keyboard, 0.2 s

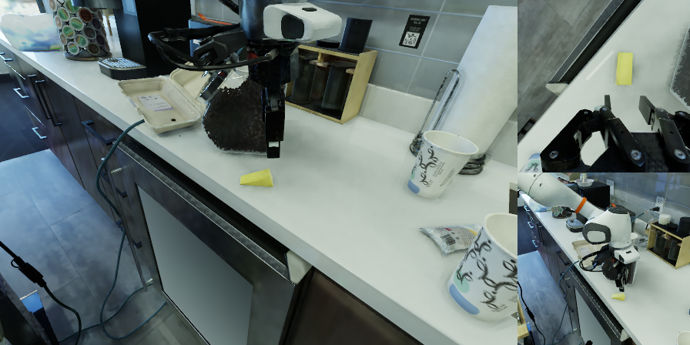R 43 212 393, 11 99 -1, 0 1 100, 46. Camera 303, 5 57 82, 100 -8 0

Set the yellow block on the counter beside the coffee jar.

> a4 r40 s27
